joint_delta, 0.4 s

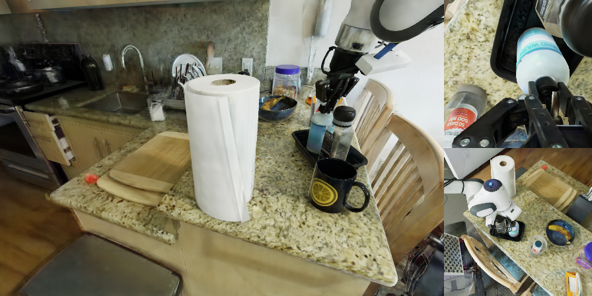R joints 9 -9 -9 -128 -6 130 15, 550 -15 150, 19 -5 -98, 21 98 0, 26. Camera 248 589 388, 69 -50 -52, -60 -80 -3

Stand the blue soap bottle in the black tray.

R506484500485489505510485
